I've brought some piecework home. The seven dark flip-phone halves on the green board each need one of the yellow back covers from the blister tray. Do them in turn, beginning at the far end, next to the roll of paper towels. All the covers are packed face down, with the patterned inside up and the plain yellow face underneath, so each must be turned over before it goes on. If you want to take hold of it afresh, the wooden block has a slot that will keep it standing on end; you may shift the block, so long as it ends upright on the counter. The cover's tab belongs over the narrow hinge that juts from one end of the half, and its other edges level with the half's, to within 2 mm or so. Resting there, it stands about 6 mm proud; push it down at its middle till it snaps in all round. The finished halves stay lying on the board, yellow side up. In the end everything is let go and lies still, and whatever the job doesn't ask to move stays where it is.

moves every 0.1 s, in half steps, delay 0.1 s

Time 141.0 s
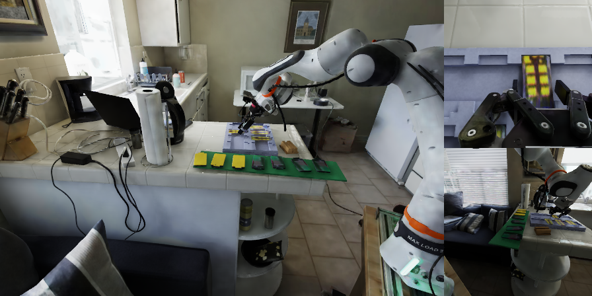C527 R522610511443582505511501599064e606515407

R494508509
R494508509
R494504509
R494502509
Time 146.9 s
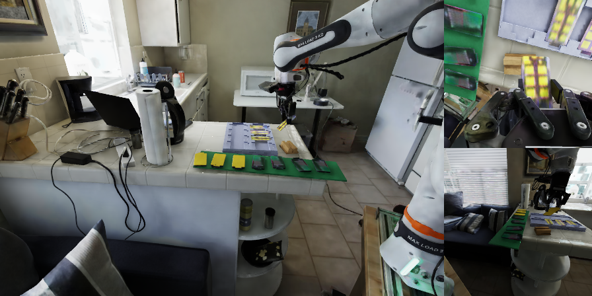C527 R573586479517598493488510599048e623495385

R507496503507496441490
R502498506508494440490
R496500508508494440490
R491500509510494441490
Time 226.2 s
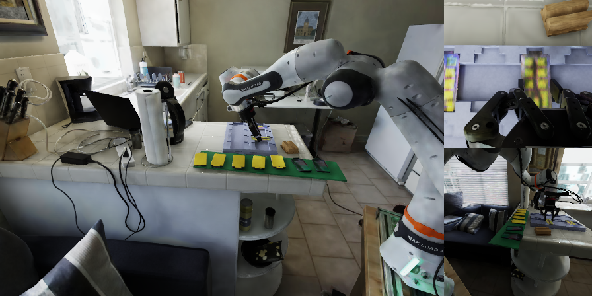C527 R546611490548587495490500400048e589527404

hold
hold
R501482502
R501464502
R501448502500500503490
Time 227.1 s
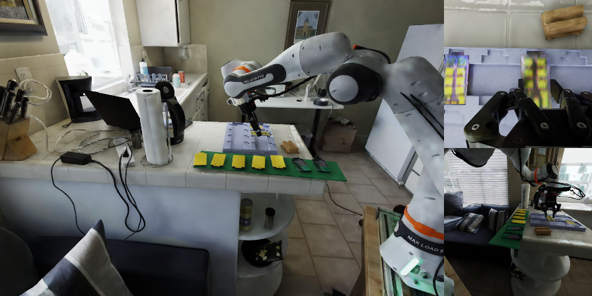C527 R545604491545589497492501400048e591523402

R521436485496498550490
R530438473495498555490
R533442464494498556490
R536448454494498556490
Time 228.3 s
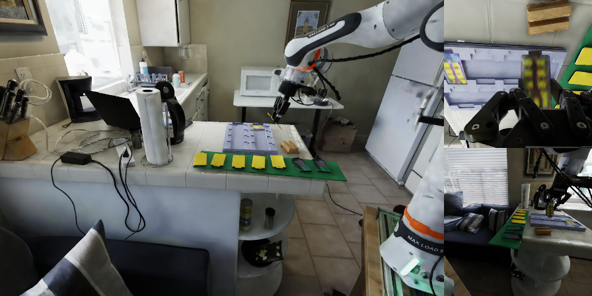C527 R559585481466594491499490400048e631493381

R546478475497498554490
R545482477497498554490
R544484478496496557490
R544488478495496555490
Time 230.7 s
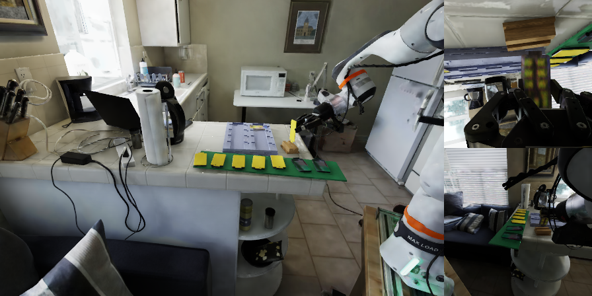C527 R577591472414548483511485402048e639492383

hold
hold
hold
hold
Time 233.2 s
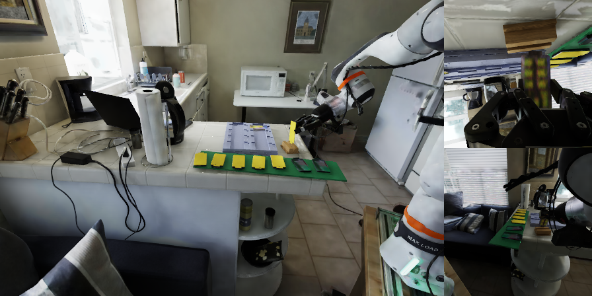C527 R577593472414547482512485402048e638493385

R499542513
R499542513
R501540514
R499538513
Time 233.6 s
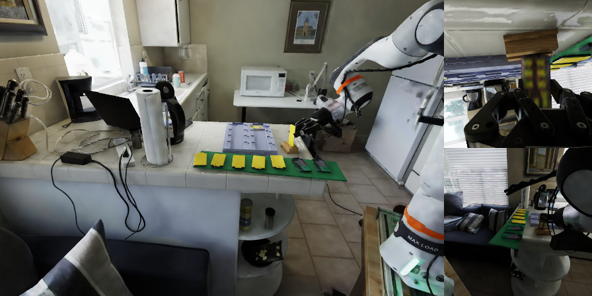C527 R577596471414547482512485402048e637494387

R501538512
R501542509510502500490
R500546507516502501490
R501544504523502501490
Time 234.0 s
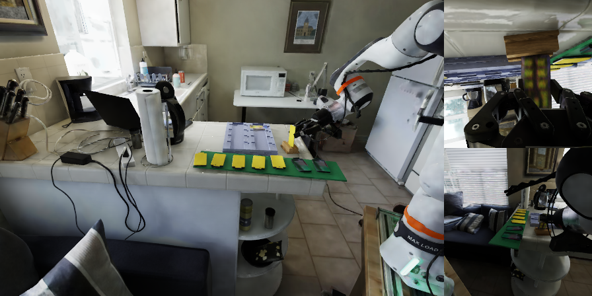C527 R577597471413546483513487402048e637494387

R501544502526502499490
R501542504521502495490
R498538504514502495490
R499524506508502497490
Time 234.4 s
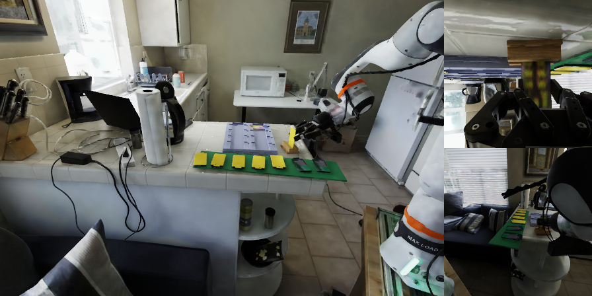C527 R577600471412546487513496401048e638493386

R500512510506502498490
R500512510
R500512510
R500512510
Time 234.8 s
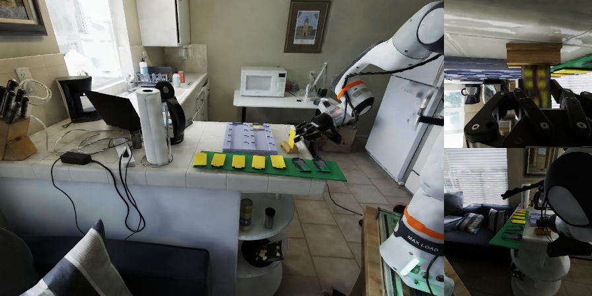C527 R577601470412546487513498401048e637493386

R500512510
R501506504502502499490
R502500499500500500490
R502500499500500500515
R502500499500500500515
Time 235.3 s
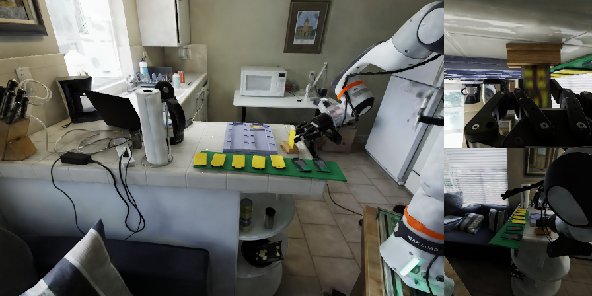C527 R577601470412546487513498401048e637493386

R502500499500500500515
R500500500500500500508
R500498500
hold
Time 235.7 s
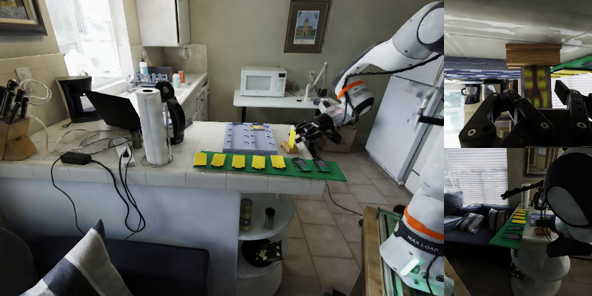C527 R577601470412546487513498401063e638493386

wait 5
R503498500500500490523
R506496501502500479523
R509492499503500463519
R508484497503500453510
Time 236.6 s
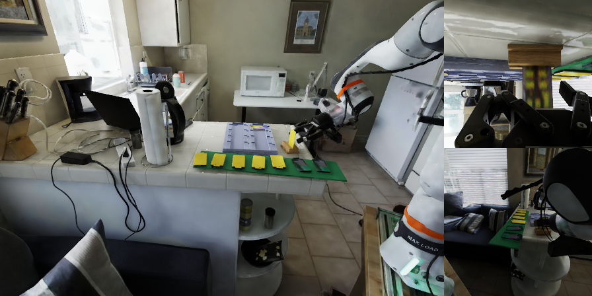C527 R578601471415551488513499401080e638493384

R504478495504500448500
R504476495506502447500
R504478495505502445500
R505484494505504445500
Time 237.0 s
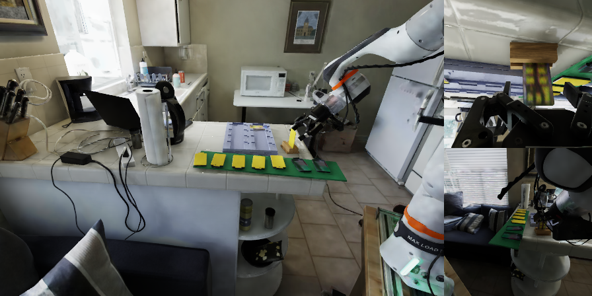C527 R578599471431572489514499401085e641490376

R505488496505504445500
R503492498505504445500
R501494502506504444500
R497494507506506444500
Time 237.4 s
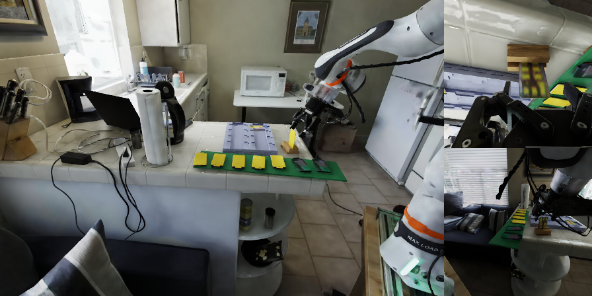C527 R579596469454588492515499401085e643489370

R495494511506506444500
R495494513506506444500
R495498513506506444500
R495502513505506442500
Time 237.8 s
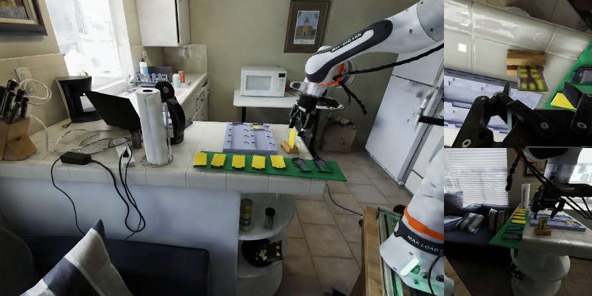C527 R578595468480598497515500401085e641489369

R494506516504506440500
R494510516504506440500
R494512519504506440500
R494512522506508439500
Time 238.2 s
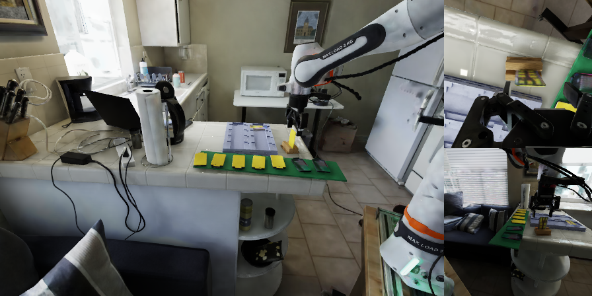C527 R578594467507600502515501401085e636490371

R494514522506508439500
R495514523507508438500
R495516523507508438500
R495516523507508438500
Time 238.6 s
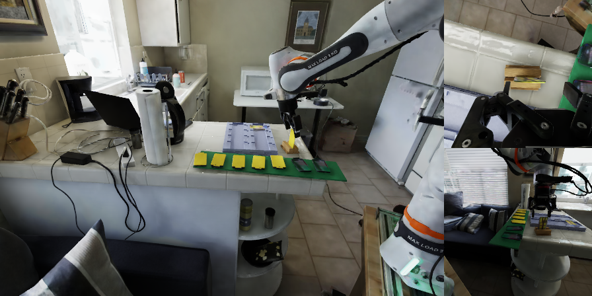C527 R577595467534594505515499401085e628492377

R496518525509508437500
R496518525509508437500
R497518527512506437500
R498518524512506437500
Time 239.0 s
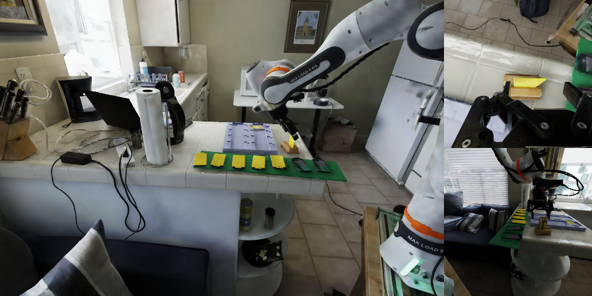C527 R577597467557582507515498401085e618496384

R500518524513506436500
R499516523513506439500
R498512524512506455500
R499510523513506456481
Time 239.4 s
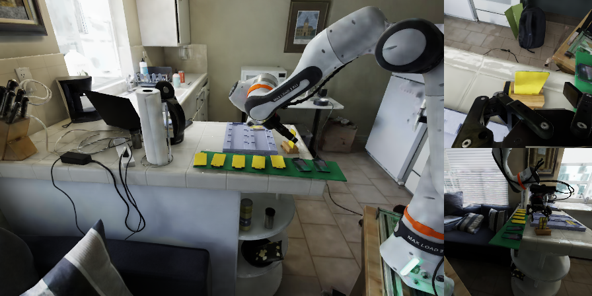C527 R578600467579560510515497401085e605505390

R504506522513506453481
R505502521512506459485
R503506518512506462495
R503506518513504463500
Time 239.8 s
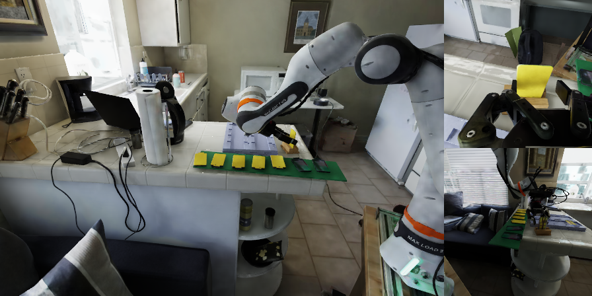C527 R579602468588546511515497401066e598511393

R502500516513504471500
R499498516512504479500
R498494514509504486500
R498490514510504490500
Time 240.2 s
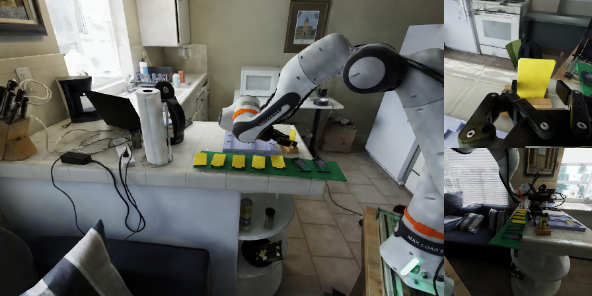C527 R580604469593535512514496401066e592517395

R499490513509504491500
R499490513509504491500
R497496510507504493500
R497500507505502494500
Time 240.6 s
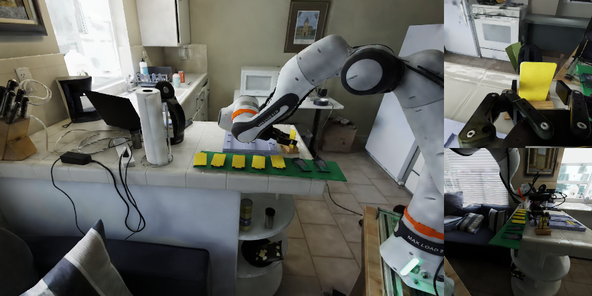C527 R580602470594533512513498401066e591518395

R498502504
hold
hold
hold
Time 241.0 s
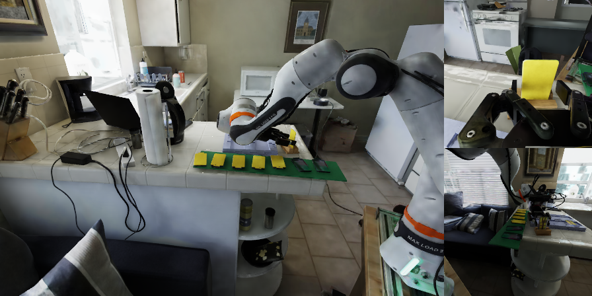C527 R579603471595530512512500401066e589520396

hold
hold
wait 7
R502500496
R502502496
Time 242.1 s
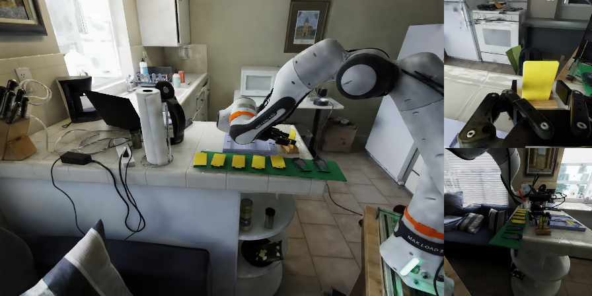C527 R579602471595530512512501401066e589520396

R502502496
R502502496
hold
hold
hold
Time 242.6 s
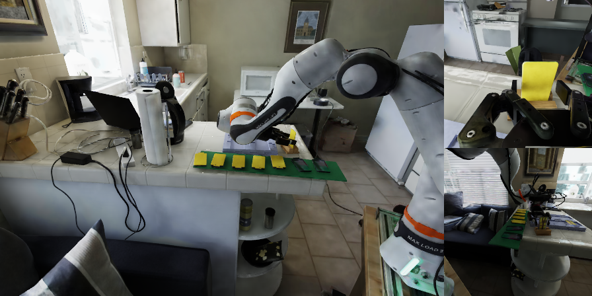C527 R580602470595530512512500401066e590520396

hold
hold
R497504500500504500494
R497504500500508497494
R497504500500508497460
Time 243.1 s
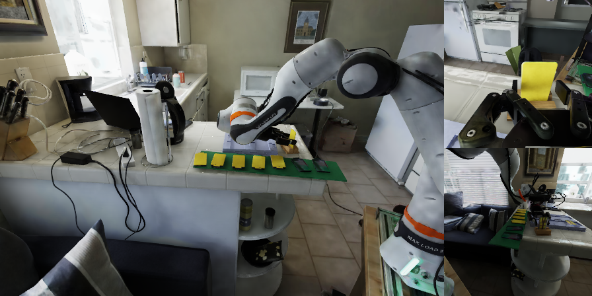C527 R580602470595530512512500401062e590520396

R496504501500508497460
R495506504502508499460
R495506504502508499460
R495506504502506499460
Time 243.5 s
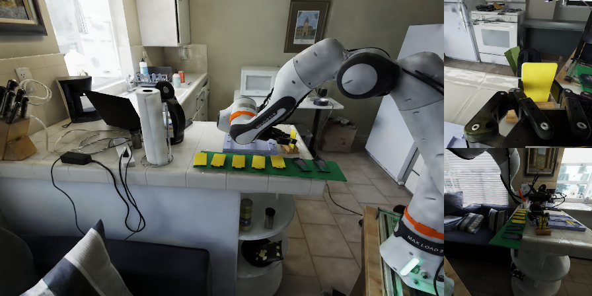C527 R580602470595529511511500401048e590520396

R496506505502504499460
R496506505
R496506505
R496506505
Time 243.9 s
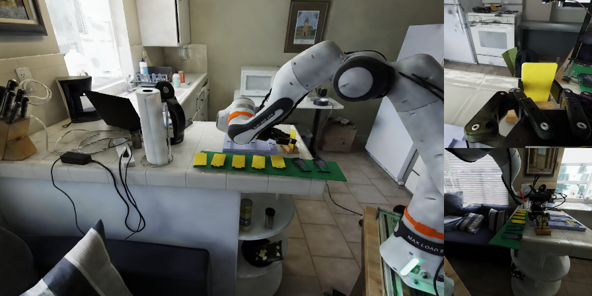C527 R580602470596528508509500400048e589522397

R496506505
R496484505
R496464505
R497432502
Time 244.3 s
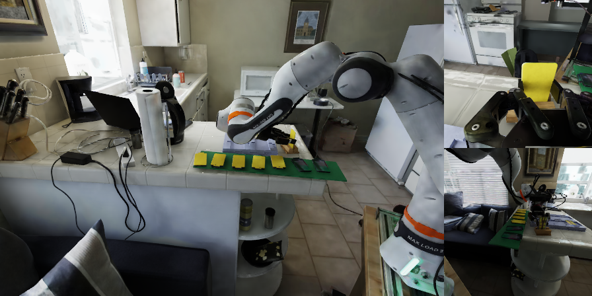C527 R580601470596528508508500400048e589522397

R500402500
R505408496497504507490
R511422495496510515490
R519444492496520525490
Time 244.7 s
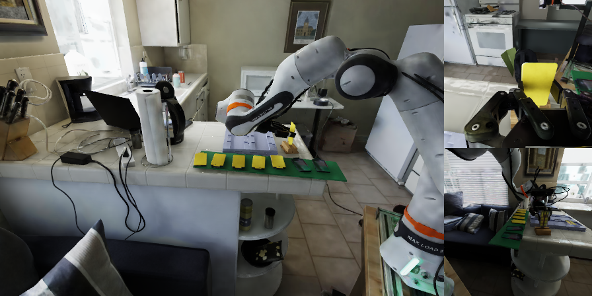C527 R579594471595530506506502400048e590520396

R525460487495528531490
R529468486497534537490
R528470485501536539490
R526472479506538540490
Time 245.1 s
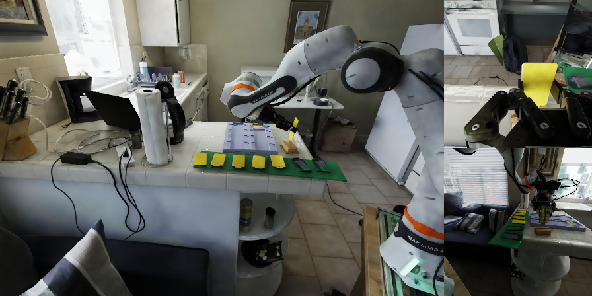C527 R581589471589545491490500401048e595516397

R521474475509536540490
R518478470512536541490
R520482466514536539490
R521488458517538537490
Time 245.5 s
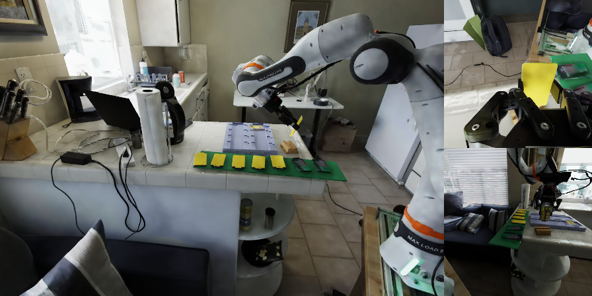C527 R582586469574563476469499405048e602511398

R524494451518538536490
R525500443520538535490
R524506438521538536490
R525512433523538535490
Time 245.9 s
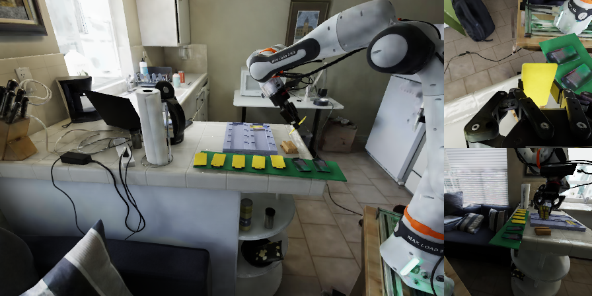C527 R582585467555577468450500413048e611504395

R525516428525538534490
R524520426528538532490
R521522423528538532490
R520524422528538529490
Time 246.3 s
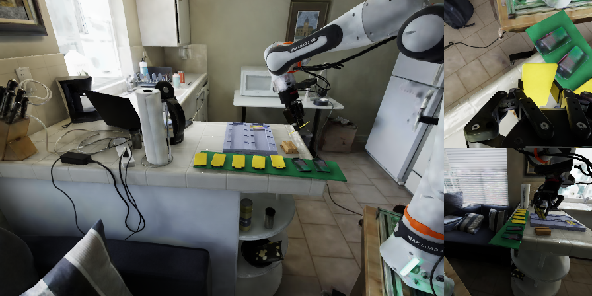C527 R583587463537588469435500424048e620497388

R517526421530538528490
R516530422531538527490
R513532422533538525490
R513534422535538524490
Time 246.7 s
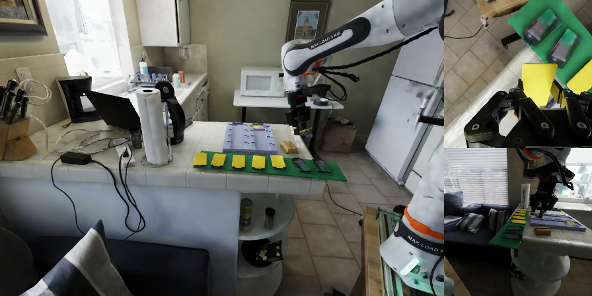C527 R582590458516596478419500441048e633491375

R510534421536538523490
R506536422537538520490
R505536425540536518490
R507538431542536514490
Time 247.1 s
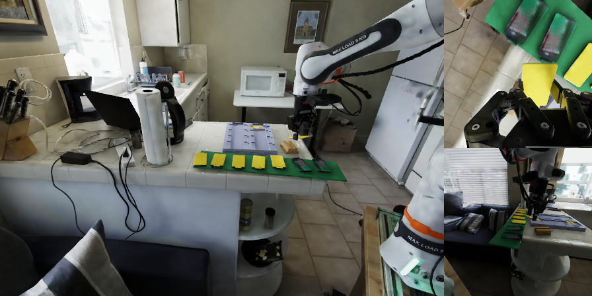C527 R580594453503600491409499458048e643489365

R512538437541534510490
R516532447531524505490
R519530454528518502490
R519526464526516501490
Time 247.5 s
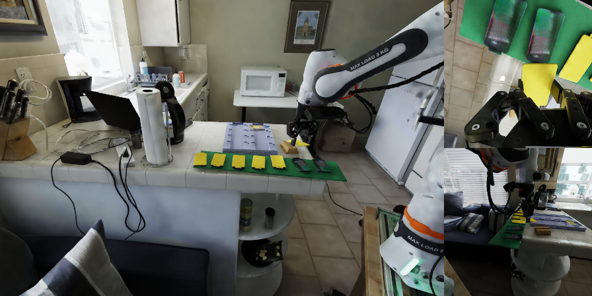C527 R577598447496599510403498478048e650489355

R518528467526516499490
R518528467523514498490
R517526468523512498490
R518526470523512498490
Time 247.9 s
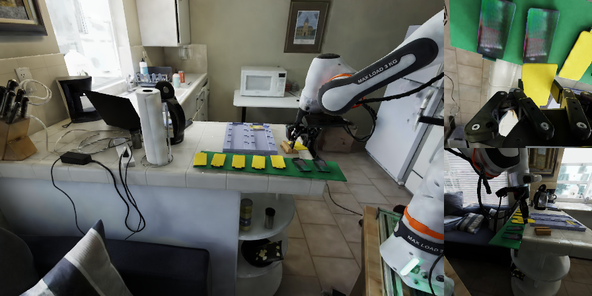C527 R576600446495598519401498487048e651490351

R519524472522510496490
R521520475516506496490
R522516476512500496490
R525512480509498496490
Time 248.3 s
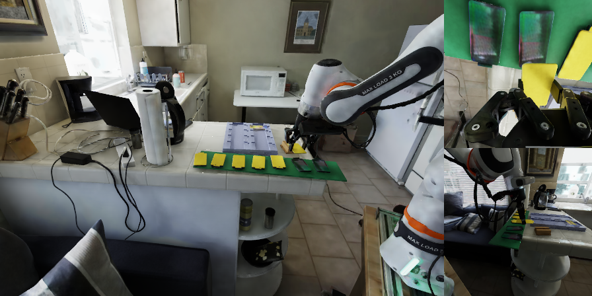C527 R575602444497596527400498495048e650490348

R526512481508496494490
R526512481508494494490
R525512480506494495490
R522512479505496496490
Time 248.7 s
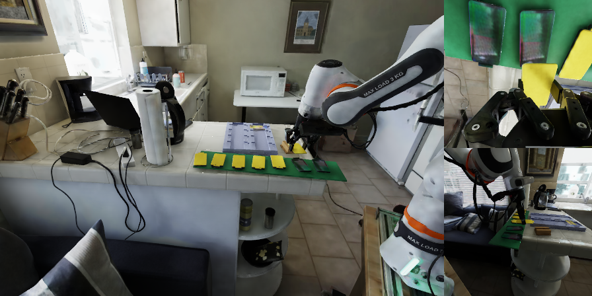C527 R575602444497596529400498495048e650490347

R517510483
R512506489
R505504496
hold
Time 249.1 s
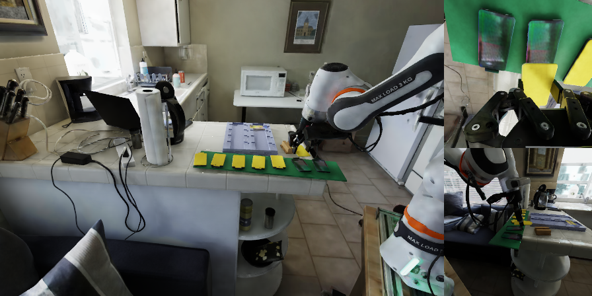C527 R578603442498595531400500494048e652491344

R498502504
R497502502
R497502502
R497502502
R497502502
R497502502
R497502502
R495500504
R495500504
R495498504
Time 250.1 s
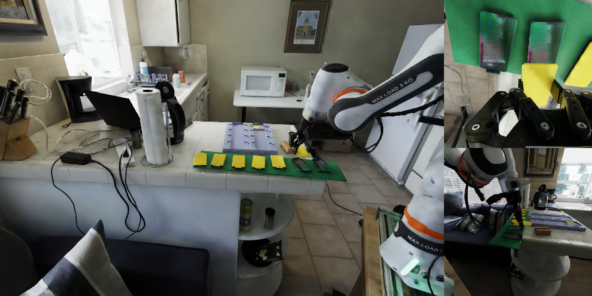C527 R578604442498595531400500494048e652491344

R497498502
hold
hold
hold
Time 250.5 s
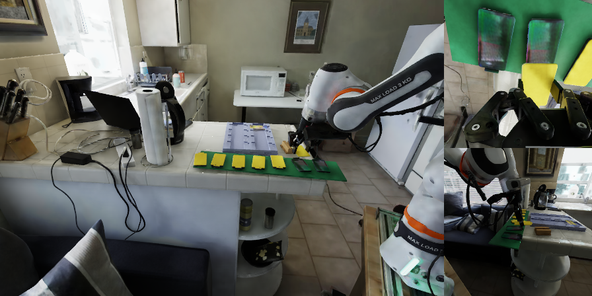C527 R578603442498595531400500494048e652491344

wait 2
R500502480
R498504462
R496506444
R495508432
R501508430497502500490
R508504445
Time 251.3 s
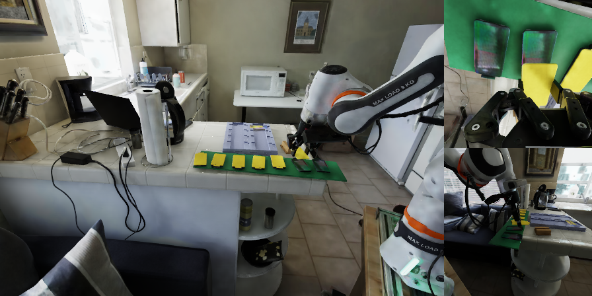C527 R576605438498595531400500493048e652491343

R510508456
R510512463
R509518464
R507518465
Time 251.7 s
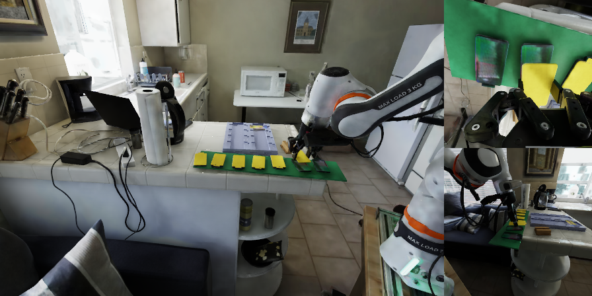C527 R576605434498595530400500494048e654492341

R505514469
R502514476
R502516479
R502520482
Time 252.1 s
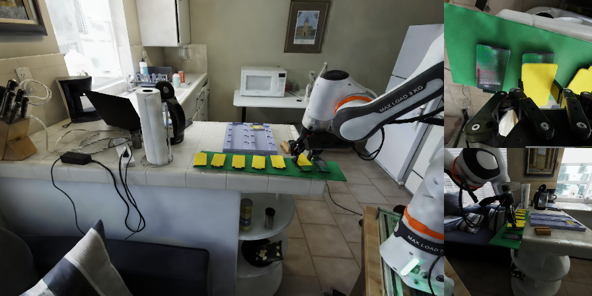C527 R577608432500595530400502494048e654492341

R500516483
R501514484
R501510487
R501508487
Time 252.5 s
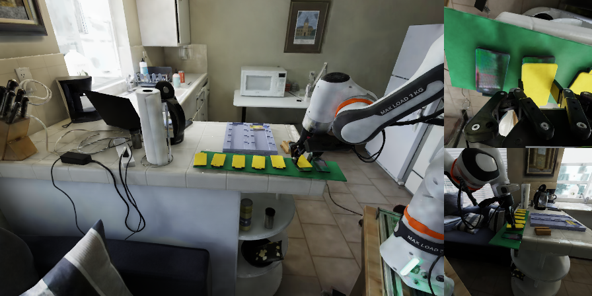C527 R577609431499595530400501494048e653492341

R499508488
R499508488
R500506490
R501504492
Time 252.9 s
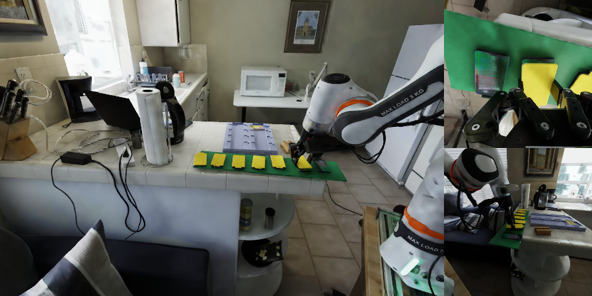C527 R577610430499595530400501494048e653492341

R502500496
hold
hold
hold
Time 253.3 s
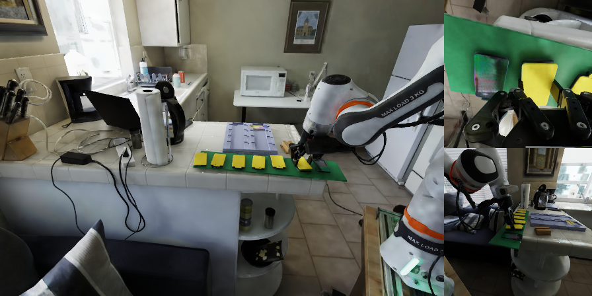C527 R577610430498596530400500495048e653492341

hold
hold
hold
hold
